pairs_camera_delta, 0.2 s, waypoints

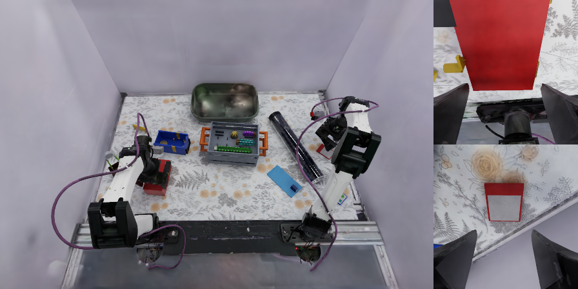R 522 -6 1064, -11 44 89, 69 -61 39, 71. L -262 163 960, 4 40 92, 99 8 -8, 93. Camera 975, -1 -54 -84

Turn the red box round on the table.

R: grip=+1 | L: position x=-1 y=+7 z=+13 rotation rx=+0.1 ry=-0.5 rz=-0.1 grip=+1
